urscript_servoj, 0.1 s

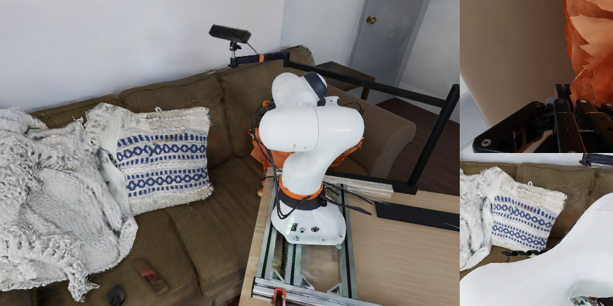R joints -72 92 -39 -67 43 188 -50, 818 -195 207, 65 -44 -63, -28 62 -73, 5. Camera -672 38 1041, 78 20 -59, 24 -97 0
servoj([-1.2515, 1.6027, -0.6811, -1.1607, 0.7578, 3.2877, -0.8719])
rq_move(240)

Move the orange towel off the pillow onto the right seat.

servoj([-1.3621, 1.6226, -0.5501, -1.0795, 0.7010, 3.3292, -0.8955])
rq_move(255)
